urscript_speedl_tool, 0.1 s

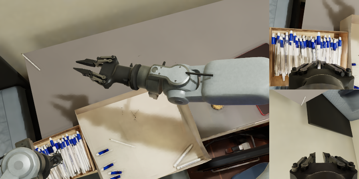R -162 906 319, -92 27 28, -31 -9 -95, 22. L -257 1157 70, 9 99 14, 91 -14 39, 9. Camera 1248, 0 96 26, 100 0 0

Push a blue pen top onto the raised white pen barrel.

speedl(in_tool([0.000, 0.000, 0.000, 0.00, 0.00, 0.00]), a=5) # right
rq_move(192) # right
speedl(in_tool([0.002, -0.018, 0.042, 0.02, 0.00, 0.01]), a=5) # left
rq_move(255) # left
